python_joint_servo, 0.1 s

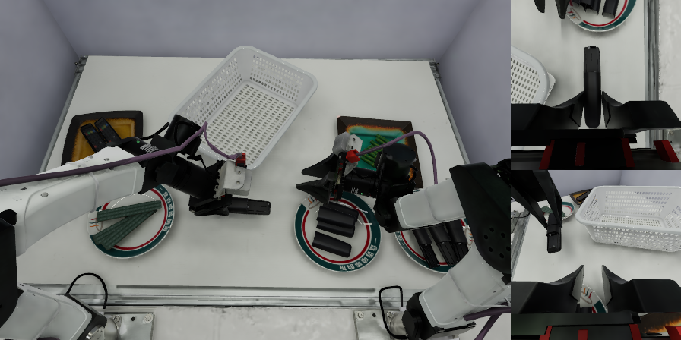R joints 7 104 26 59 -61 -13, 313 -118 78, 33 93 -16, 93 -35 -7, 36. L joints -29 94 56 -29 40 57, 253 58 85, -6 -71 -70, -100 9 0, 35. Camera 1 5 707, 47 -1 -88, -2 -100 1
right.servo_j([0.127, 1.810, 0.445, 1.038, -1.068, -0.231])
right.gripper.move(0.036)
left.servo_j([-0.514, 1.647, 0.983, -0.501, 0.704, 0.992])
left.gripper.move(0.035)

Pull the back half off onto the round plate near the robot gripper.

right.servo_j([0.225, 1.765, 0.415, 1.218, -1.052, -0.153])
left.gripper.move(0.000)
